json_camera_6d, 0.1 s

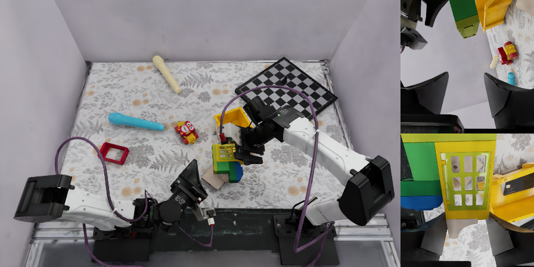R 149 67 894, -46 43 78, -2 -88 48, 63. L -26 109 840, 58 -62 53, -30 44 85, 65. Camera 950, -1 -50 -87
{"right": {"position": [0.149, 0.067, 0.894], "rotation": [-0.888, -0.201, -0.413, -0.023, -0.879, 0.477], "gripper": 0.063}, "left": {"position": [-0.026, 0.109, 0.840], "rotation": [0.757, 0.650, -0.064, -0.304, 0.437, 0.846], "gripper": 0.065}}

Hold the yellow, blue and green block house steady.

{"right": {"position": [0.094, 0.049, 0.882], "rotation": [-0.715, 0.102, -0.692, -0.440, -0.835, 0.331], "gripper": 0.023}, "left": {"position": [-0.030, 0.105, 0.834], "rotation": [0.784, 0.616, -0.075, -0.265, 0.442, 0.857], "gripper": 0.064}}
